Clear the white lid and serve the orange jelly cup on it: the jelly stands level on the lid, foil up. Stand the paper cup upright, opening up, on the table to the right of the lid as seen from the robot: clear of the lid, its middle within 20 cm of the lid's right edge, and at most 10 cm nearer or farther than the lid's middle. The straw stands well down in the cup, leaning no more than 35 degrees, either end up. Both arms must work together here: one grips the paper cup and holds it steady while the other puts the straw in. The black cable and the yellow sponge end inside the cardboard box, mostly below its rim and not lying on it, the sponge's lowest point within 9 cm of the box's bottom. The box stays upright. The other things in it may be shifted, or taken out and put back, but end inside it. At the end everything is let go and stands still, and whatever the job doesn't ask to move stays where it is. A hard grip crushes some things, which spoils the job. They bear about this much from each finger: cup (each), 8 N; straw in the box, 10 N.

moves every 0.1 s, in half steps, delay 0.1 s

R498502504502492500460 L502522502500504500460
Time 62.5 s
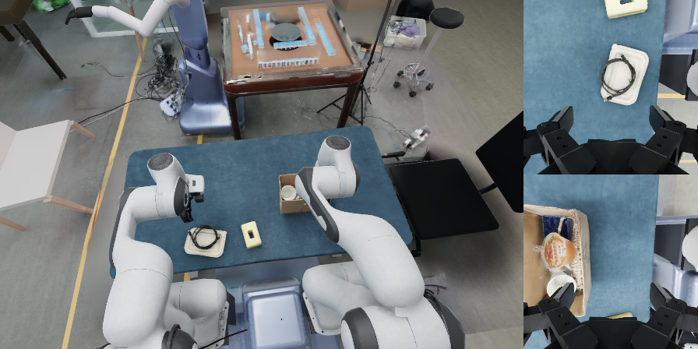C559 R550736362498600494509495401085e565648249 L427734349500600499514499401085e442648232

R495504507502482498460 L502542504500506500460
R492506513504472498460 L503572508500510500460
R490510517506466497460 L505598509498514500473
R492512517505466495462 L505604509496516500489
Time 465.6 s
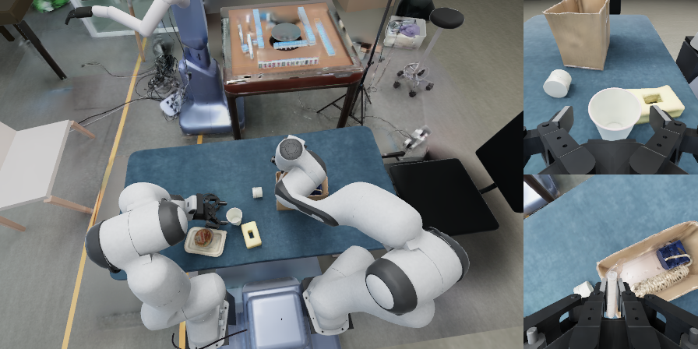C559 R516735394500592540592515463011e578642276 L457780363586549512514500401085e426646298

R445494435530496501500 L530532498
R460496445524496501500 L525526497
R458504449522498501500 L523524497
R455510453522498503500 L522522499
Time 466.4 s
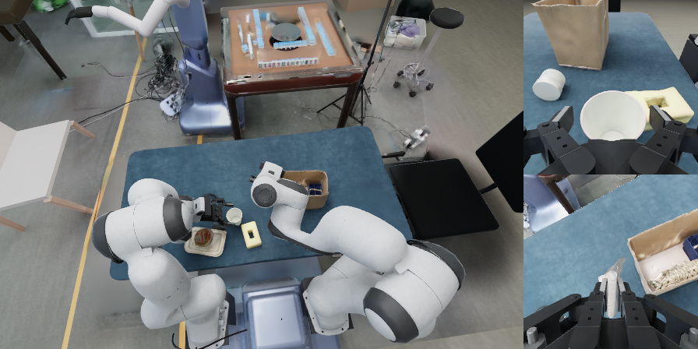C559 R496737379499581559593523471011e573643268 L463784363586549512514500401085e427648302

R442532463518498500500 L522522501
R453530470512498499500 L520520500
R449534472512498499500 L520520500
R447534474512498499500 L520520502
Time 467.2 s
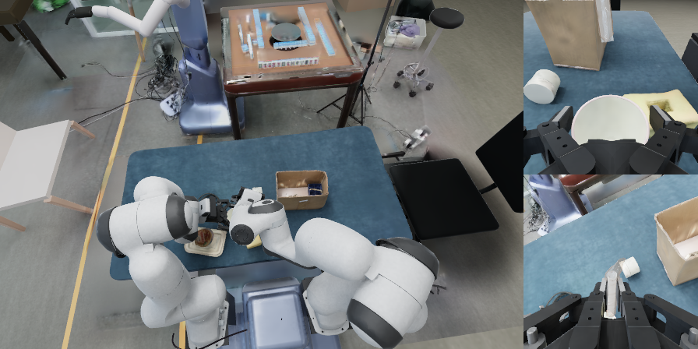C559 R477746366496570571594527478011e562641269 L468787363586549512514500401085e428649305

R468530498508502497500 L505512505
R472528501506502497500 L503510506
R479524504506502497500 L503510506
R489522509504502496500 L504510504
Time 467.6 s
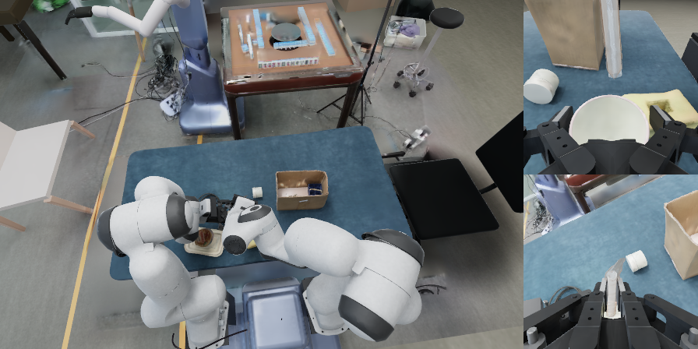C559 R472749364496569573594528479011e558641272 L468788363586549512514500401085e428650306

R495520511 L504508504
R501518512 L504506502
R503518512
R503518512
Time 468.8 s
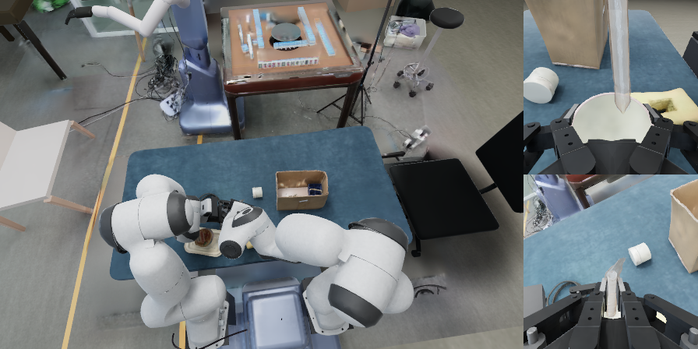C559 R470755363496568573594528479011e553641278 L469789364587548512514499401067e427651308

R507500511 L498496498
R503502506 L498496498
L498496498
L498496498
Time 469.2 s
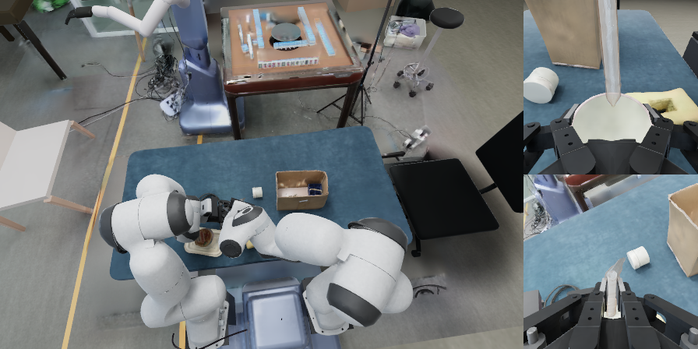C559 R471755364498568574594527478011e553641278 L469789364587548512514499401067e427651308

L498496498
L498496498
L498496498
L498496498
L498496498
L498496498
L498496498
L498496498
L498498498
L498498496
L498500496
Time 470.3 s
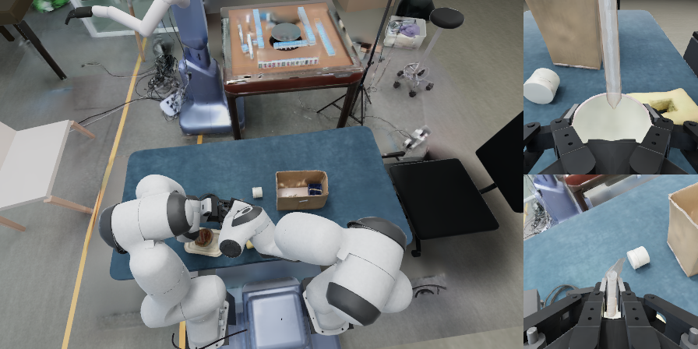C559 R471755364498568574594527478011e553641278 L469789364587549512514500401067e427651307

L500500496
L500500496
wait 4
R500512500
R500526500502502500500
R498546500
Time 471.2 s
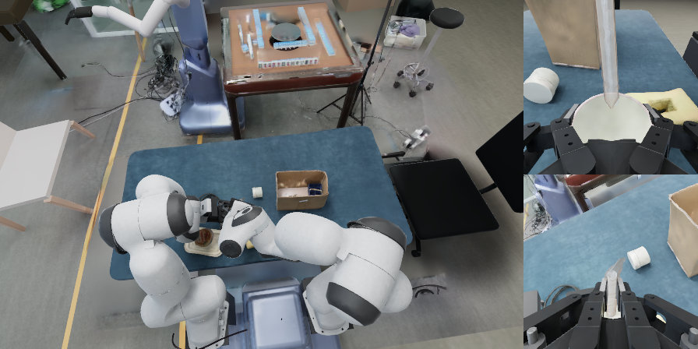C559 R471756365497566575594528479011e551641280 L469789364587549512514500401067e427651307

R496566498
R492580497
R490584499
R490564503
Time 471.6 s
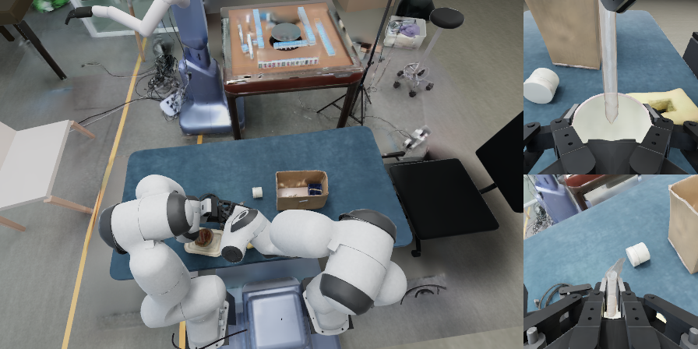C559 R471764364498565576594528479011e548641285 L469789364587548512514499401067e427651307

R487558505
R487548505
R489542505
R494540501
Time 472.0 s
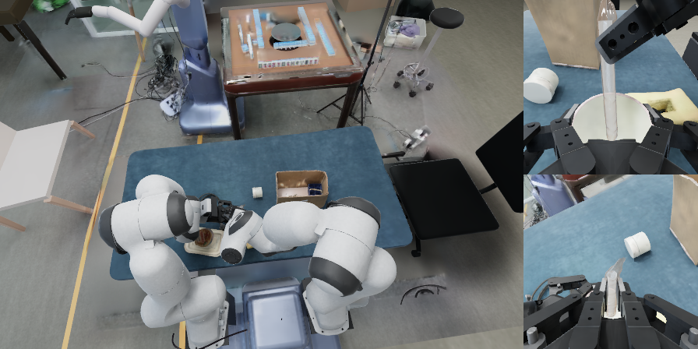C559 R469771364498566575594528478011e543642292 L469789364587548512514499401067e427651307

R494536501
R496532502
R496526502
R496526502
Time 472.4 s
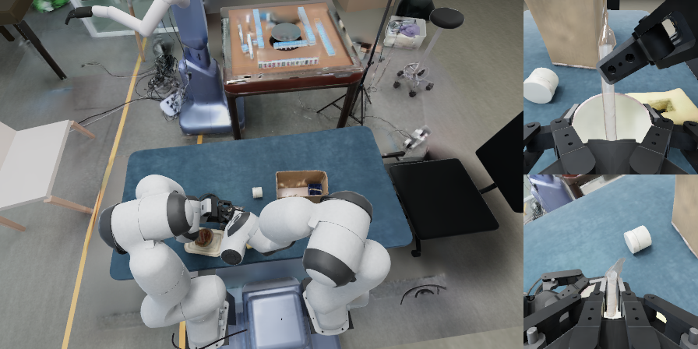C559 R469775364498566575594528478011e541644296 L469789364587548512514499401067e427651307

R496526502
R496526500
R498524500
R498518500
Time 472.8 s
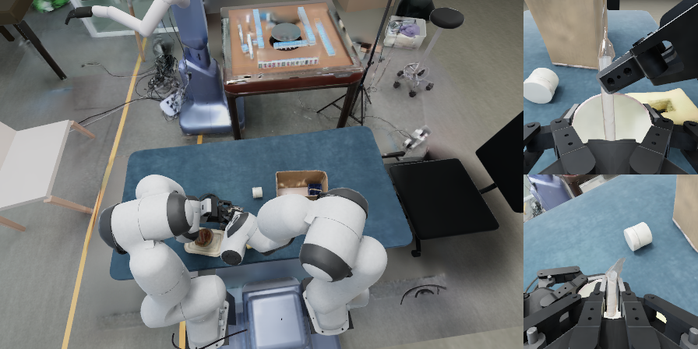C559 R469777364498566575593528478011e539644298 L469789364587548512514499401067e427651307

R498512500
R498508500
R498506502
R500506500498500498519
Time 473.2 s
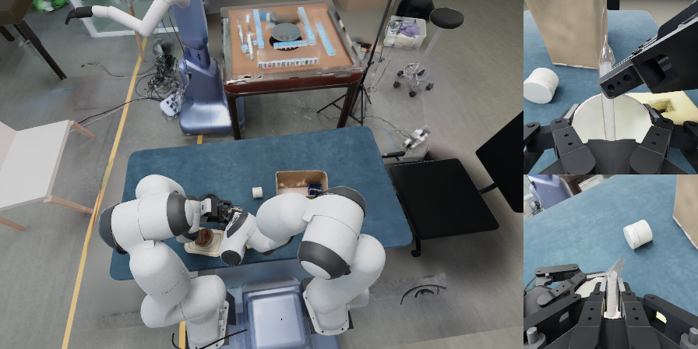C559 R468778364498567575593528478011e539645300 L469789364587548512514499401067e427651307

R500508500498500498519
R500506500498500498518
R500504500498500498506
hold
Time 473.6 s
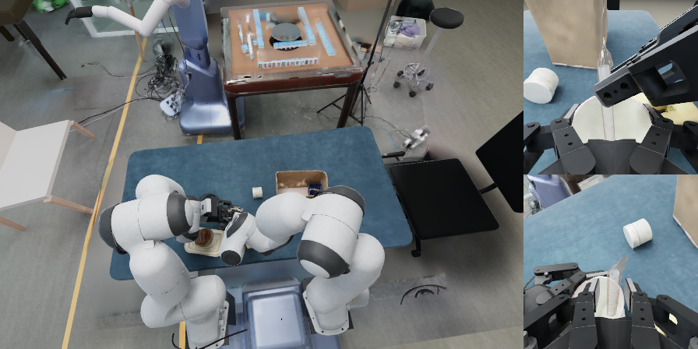C559 R468779364498567574594527478030e538645300 L469789364587548512514499401067e427651307

hold
hold
hold
hold
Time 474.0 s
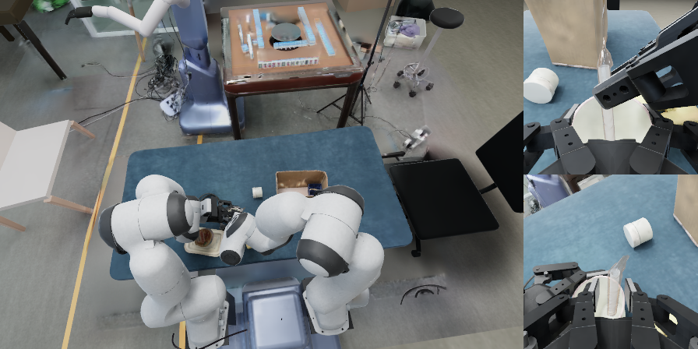C559 R468779364498567574594527478030e538645301 L469789364587548512514499401067e427651307

hold
hold
hold
hold
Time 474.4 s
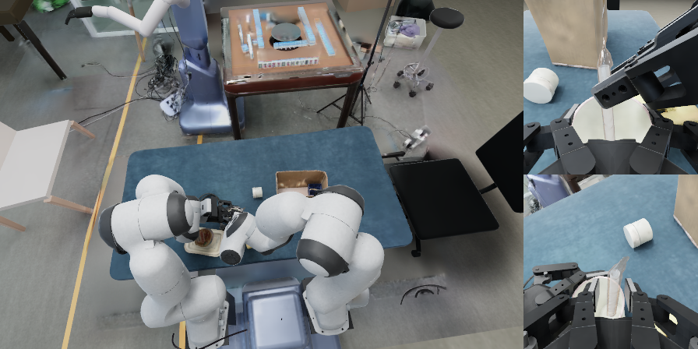C559 R468779364498567574594527478030e538645300 L469789364587548512514499401067e427651307

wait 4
R505486495
R507474489
R510448485
R514422484
R521402494500496502538
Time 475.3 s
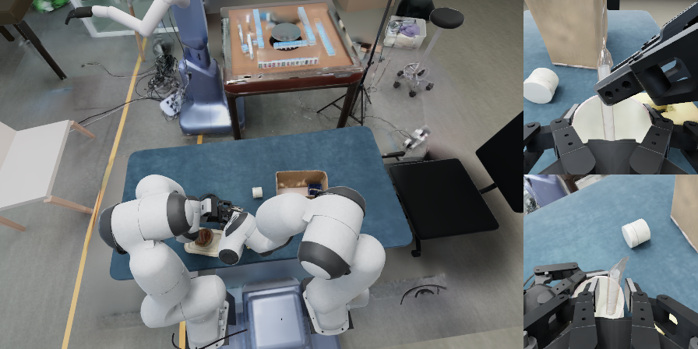C559 R468776363500568573594525476030e540644297 L469789364587548512514499401067e427651307

R532392506500494502538
R537406510500494502536
R546432536494492499525
R550460554486488496513
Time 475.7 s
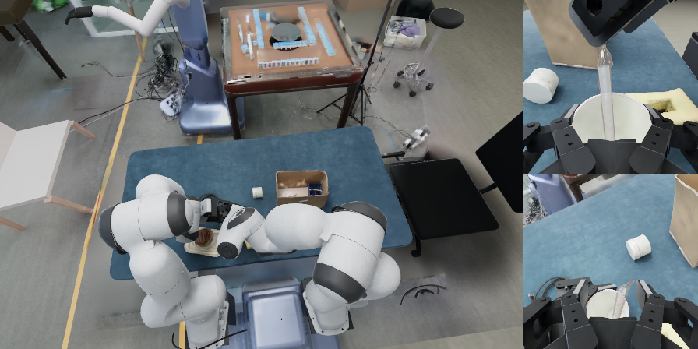C559 R470762365499569572595524479066e547641287 L469789364587548512514499401067e427651307

R552480572480486496500
R542492557482490496500
R535504558478488495500 L500500500500500500518
R525510559476482495500 L500500500500500500518
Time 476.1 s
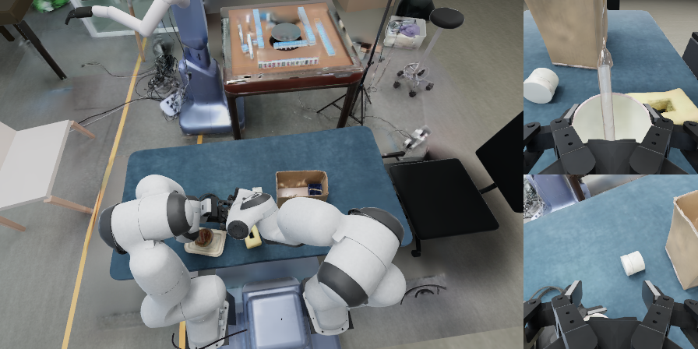C559 R477759376498575566597518482068e551641286 L469789364587548512514499401068e427651307

R518514556476482495500 L500500500500500500516
R515534560471480493500
R513552558467478490500
R508568551463476490500 L488492499
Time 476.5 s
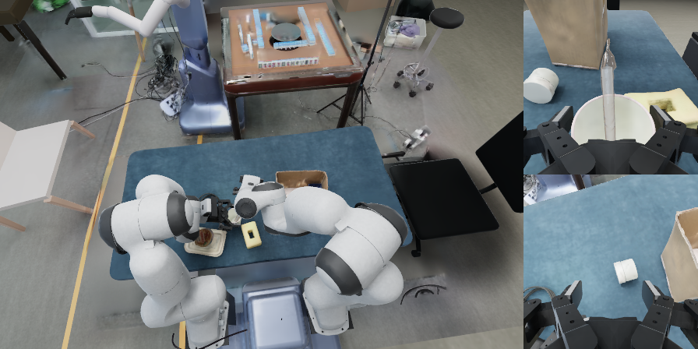C559 R482761385497583555599511490068e551641291 L469789364587548512514499401085e427650307

R506578549463474492500 L476484497
R504580549465474492500 L460472495
R502580549467474492500 L448466494
R502574549469476490500 L436452493
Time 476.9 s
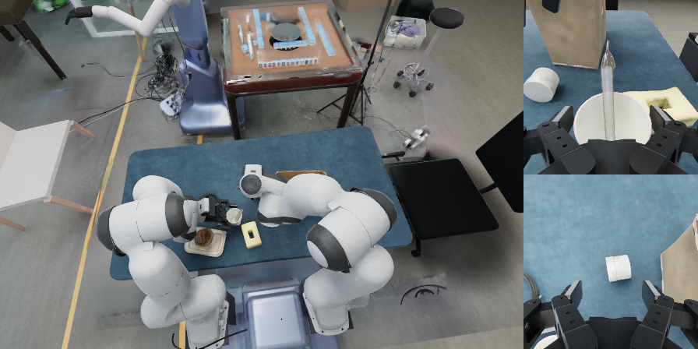C559 R485771391497593538600503501068e548644303 L465786363587549510513499401085e427649304

R503570547469476490500 L431442490
R500554536477482491500 L445450490
R497542526483486494500 L445444488
R494532519487490494500 L447442486
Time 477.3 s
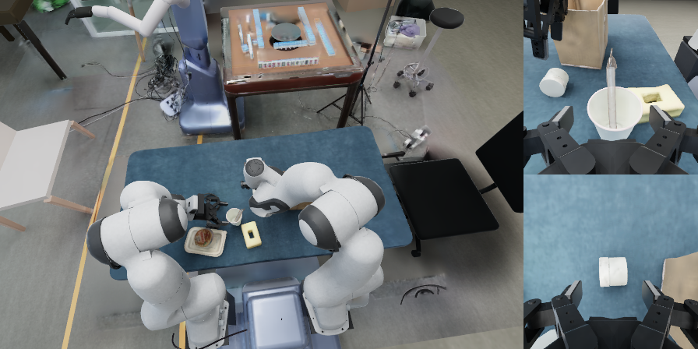C559 R487780398497597525599500511068e545647313 L455779363587548511513499401085e426646298

R496526514487492494500 L442436483
R497518510491494495500 L453448487
R497512508494496497500 L443454485502498502500
R498508504 L435460484502498504500
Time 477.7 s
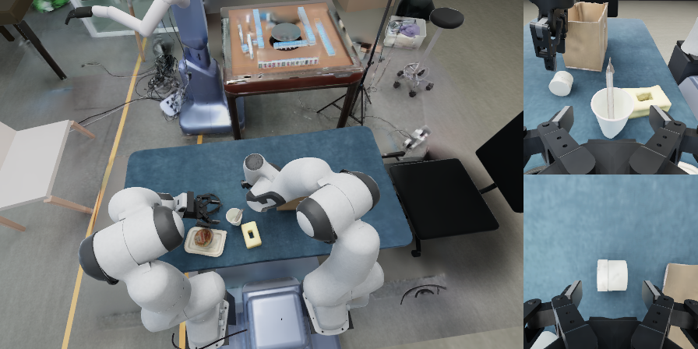C559 R486782399498598520599499515068e545649317 L446770361587549511513499401085e426644290

R498506500 L423462483500498504500
R498504498 L437470491
R496504498 L430476494502498504500
R498504500 L426482493501500506500
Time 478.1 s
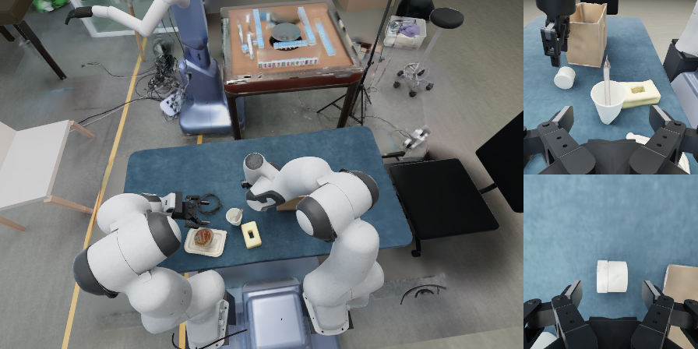C559 R486783399498598520599499515068e545650318 L436765358585551511514499401085e425643285

L414484492499500508500
L430486496
L426486497501500506500
L422486495501500506500
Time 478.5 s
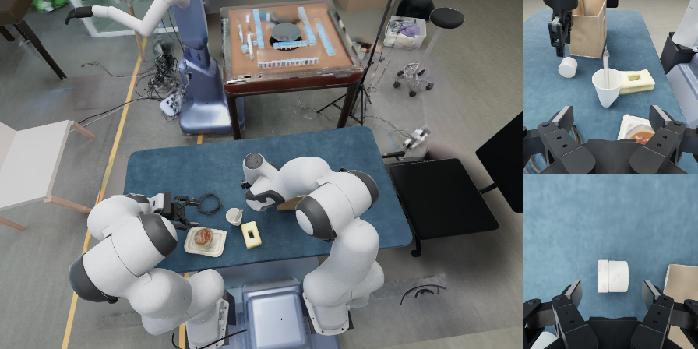C559 R486783399498598519599499515068e544650319 L423763355583555511514499401085e424642283

L412486492499500506500
L426488495
L424490495500500504500
L420494495499502506500
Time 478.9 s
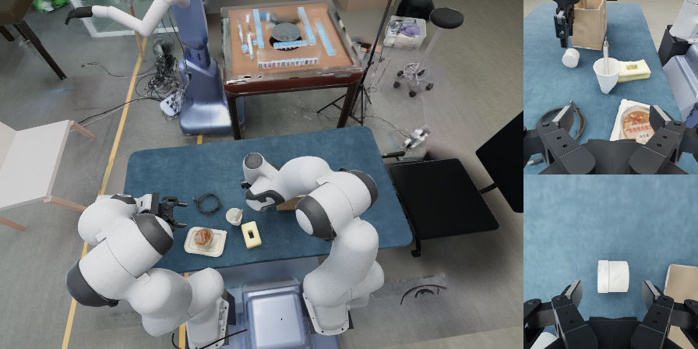C559 R486783399498598519599499515068e544650319 L413761353581558511515499401085e423642282

L410494496499502506500
L426498499
L420500499500502504500
L416504498498502504500
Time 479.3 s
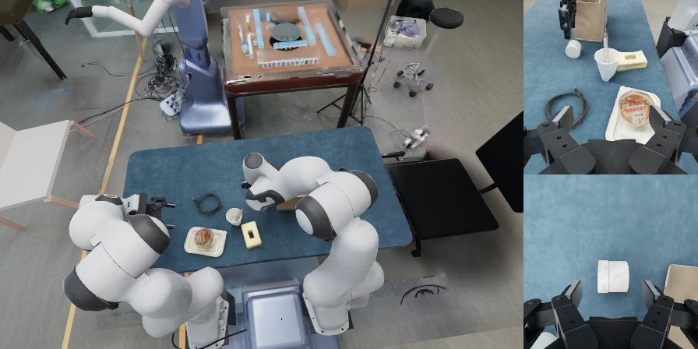C559 R486783399498598519599499515068e544650319 L402757351578562512515500401085e421643281

L406506497498502504500
L421510501
L415510500498504502500
L412510498498504504500
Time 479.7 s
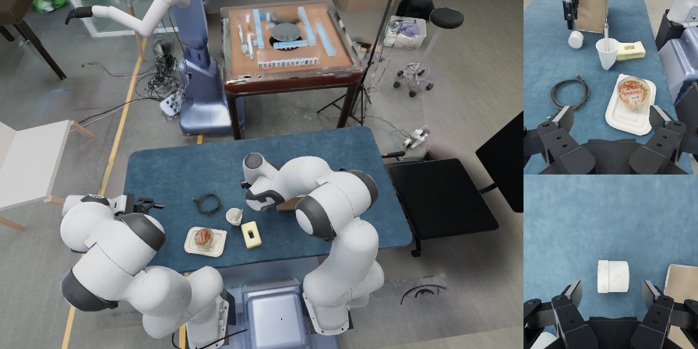C559 R486783399498598519599499515068e544650319 L390755348575565512516499401085e419643282

L404508497500506504500
L419510501500506502500
L418510498502506502500
L420512499502506502500
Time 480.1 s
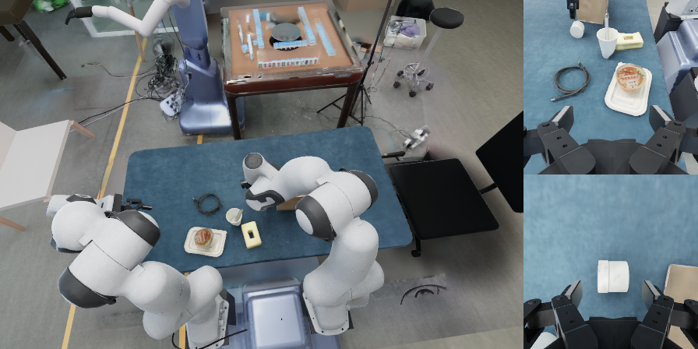C559 R486783399498598519599499515068e544650319 L379753346573567511517498401085e415645284

L422512499502508504500
L426512499504508502500
L441516503504508500500
L451518504504508500500
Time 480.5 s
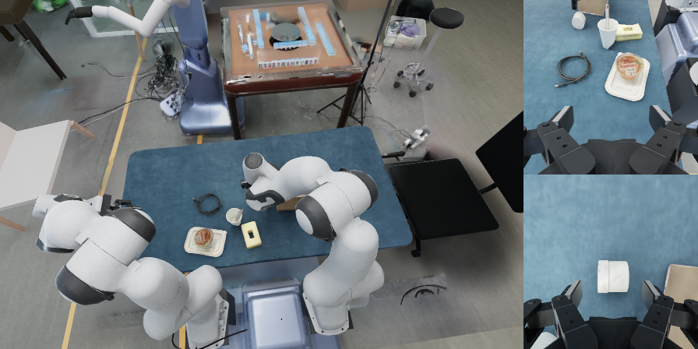C559 R486783399498598519599499515068e544650319 L369752345571570511518498402085e412646286

L459520505502508500500
L463518506502508500500
L465518506504508498500
L467516504504508498500
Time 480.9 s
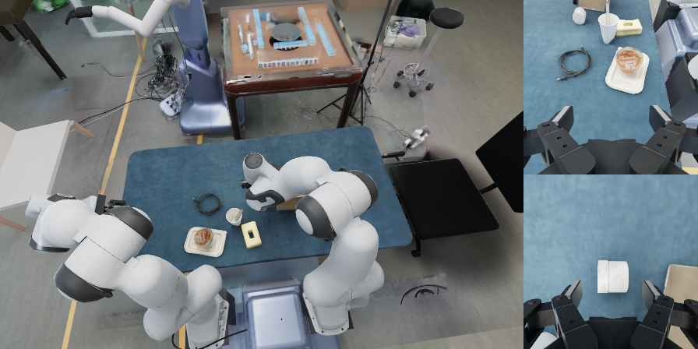C559 R486783399498598519599499515068e544650319 L365752344570571511518497402085e411647287

L467518504504508498500
L467518504504508498500
L471520505504510498500
L477520507504510498500
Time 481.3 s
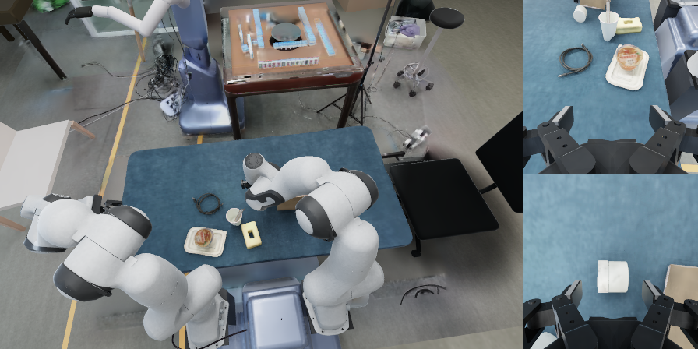C559 R486783399498598519599499515068e544650319 L362751343569571511518498402085e410647288

L483522508504510498500
L487522509504508498500
L489522509504508496500
L489522509504508496500
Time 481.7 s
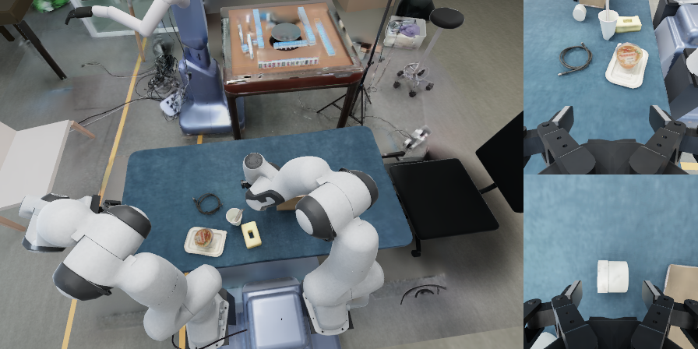C559 R486783399498598519599499515068e544650319 L361752343569571510516498401085e408648289

L489520509502506496500
L491516509
L495508507
L499500506
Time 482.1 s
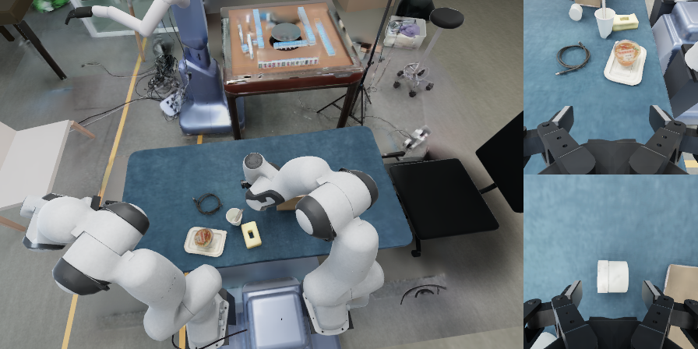C559 R486783399498598519599499515068e544650319 L359755344571570508513498401085e406649291

L503492506
L505490505
L505492505
L507492505
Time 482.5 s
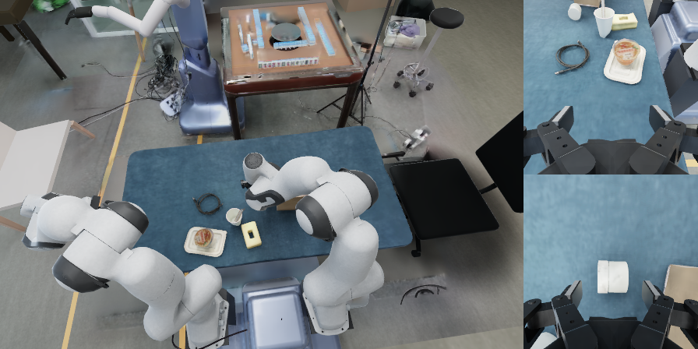C559 R486783400498598519599499515068e544650319 L359755344571570508513498401085e405650292

L508494503
L508494501
L506496499
L506496499
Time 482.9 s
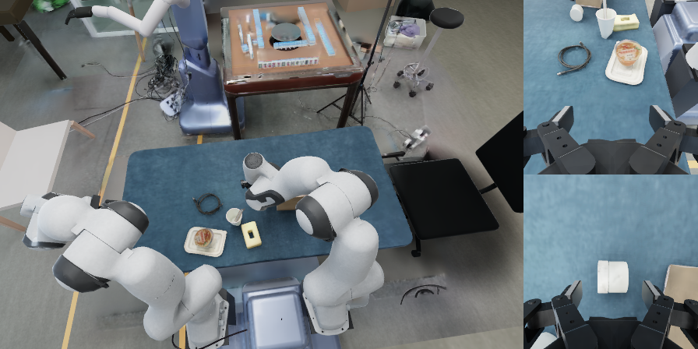C559 R486783400498598519599499515068e544650319 L359754345571570509513499401085e406650292

L506496497
L506498497
L506500497
L504502498
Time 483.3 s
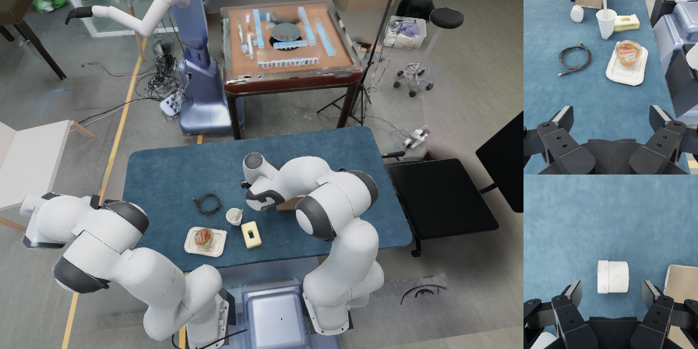C559 R486783399498598519599499515068e544650319 L359753345571570509514499401085e406650292

hold
hold
L498502502
L496502502
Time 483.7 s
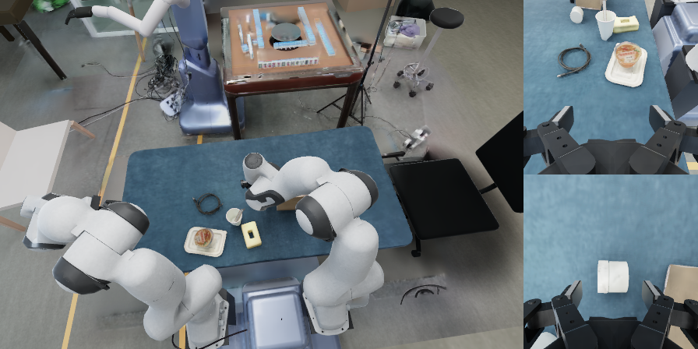C559 R486783399498598519599499515068e544650319 L360754344571570509514499401085e406649291

L496502502
L498502502
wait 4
R500510500
R500522502
R502544504
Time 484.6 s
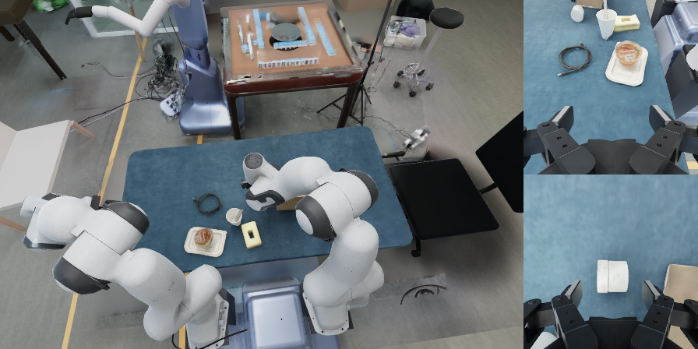C559 R487784399499598519599498515068e544650319 L360754344571570509514499401085e406649291

R501564508
R497576510
R493582511
R488578513
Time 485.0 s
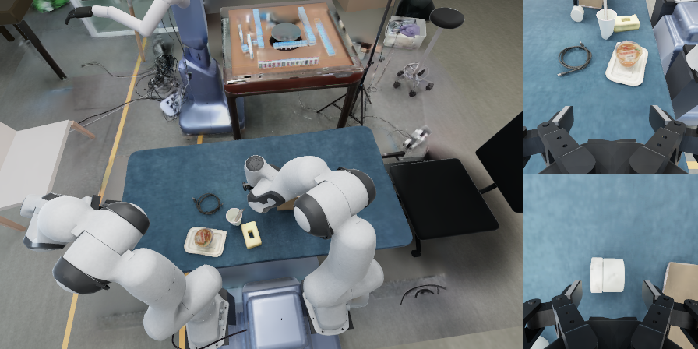C559 R489790398500598518599497516068e543652322 L360754344571570509514499401085e406649291

R484570512
R482562516
R482556518
R482544520
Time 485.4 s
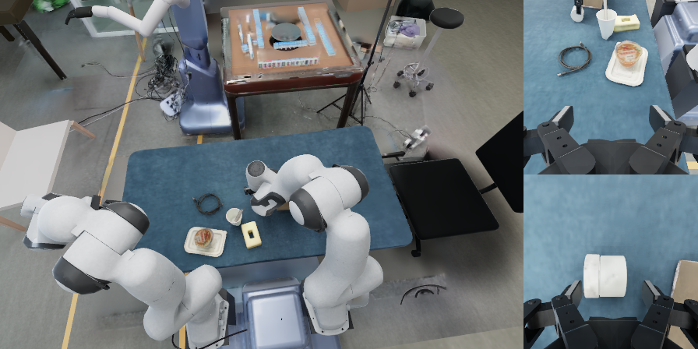C559 R489798398500598517599497516068e541655326 L360754344571570509514499401085e406649291

R482532520
R482524520
R484518518
R484516516504502502472
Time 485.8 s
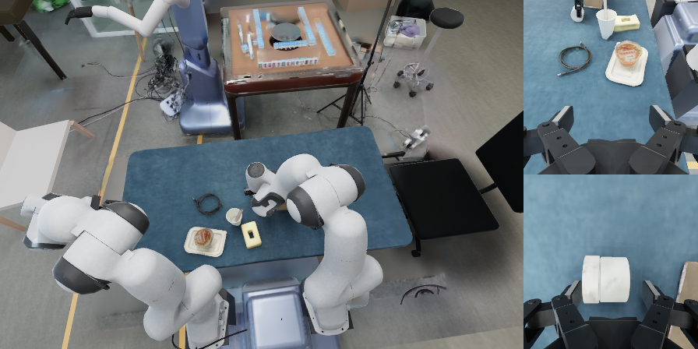C559 R489800398500598517599497516068e540657328 L360754344571570509514499401085e406649291

R484516516504502502472
R486516513502500502474
R491516511500500502489
R493514507
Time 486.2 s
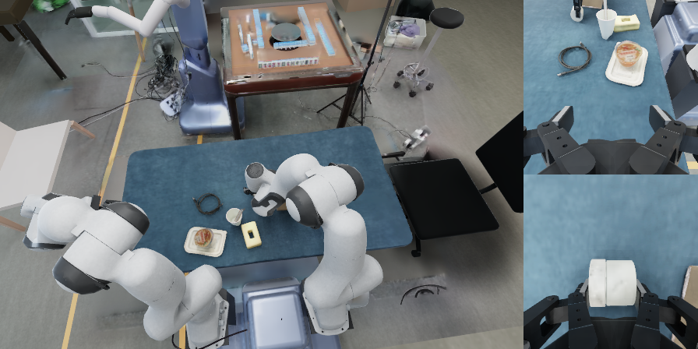C559 R488800399499598519599498515044e539657329 L360754344571570509514499401085e406649291

R493514507
R493514507
R493514507
R493514507
R493514507
R493514507
R493514507
R493514507
R495500507
R495486505
R495452505
R496418504
R500376496
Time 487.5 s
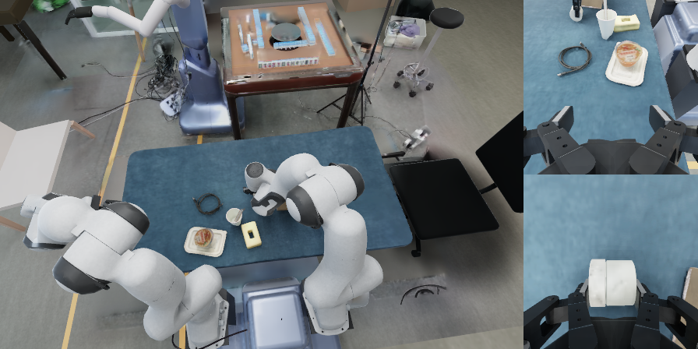C559 R486798400498598519599499515044e541656327 L360754344571570509514499401085e406649291

R508344487
R514324480
R519320472
R536328466
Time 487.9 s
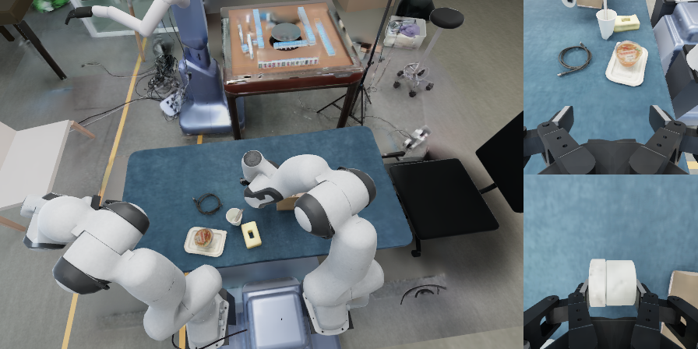C559 R484776403498598520599500514044e545649316 L360754344571570509514499401085e406649291

R551338464
R575376464496502498490
R591412466
R601440465496504500490
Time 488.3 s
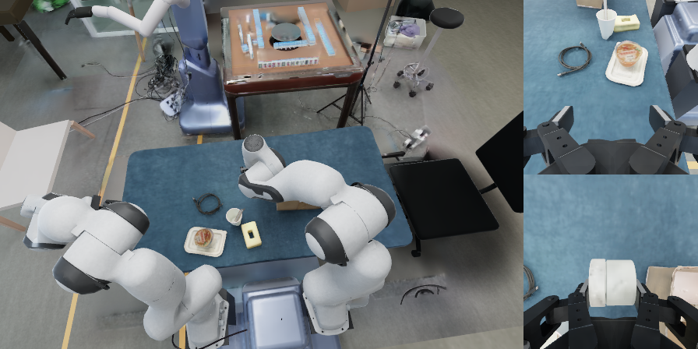C559 R490754402499598521599499513044e550643301 L360754344571570509514499401085e406649291

R609468466494504499490
R612482469494506501490
R612490469494506501490
R582492469494504501490
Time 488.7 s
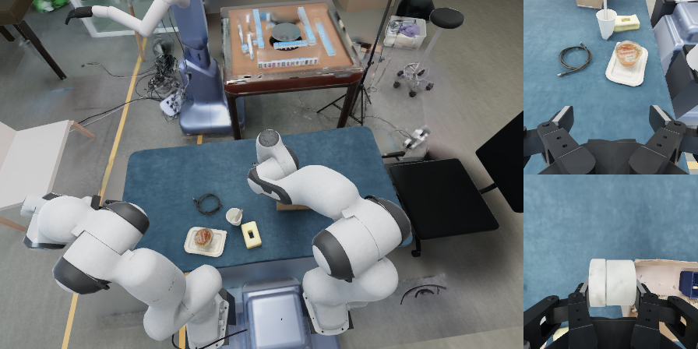C559 R505751402500598521600498509044e553641293 L360754344571570509514499401085e406649291

R580492469496502504490
R580492469496502504490
R590492470496504504490
R574492470
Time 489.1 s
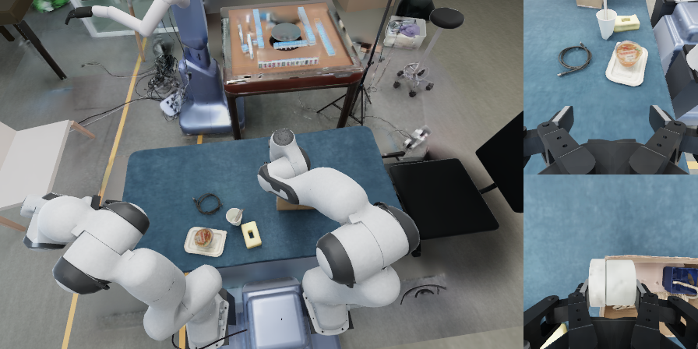C559 R517751402501598520600498506044e555640290 L360754344571570509514499401085e406649291

R568498470
R558504470
R552508472
R547508473
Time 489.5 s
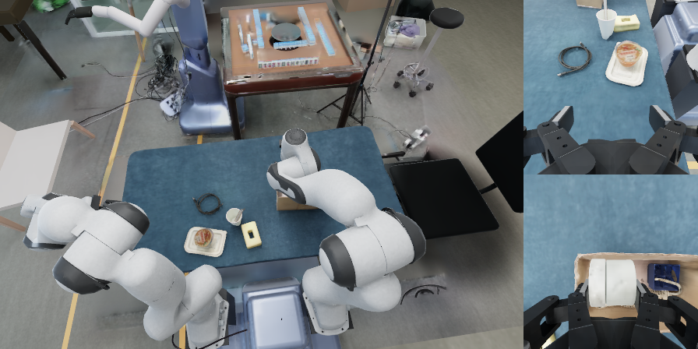C559 R527752402502598519600497504044e556640288 L360754344571570509514499401085e406649291

R535504476499498506490
R527504477499498506490
R523502476501498506490
R521502476
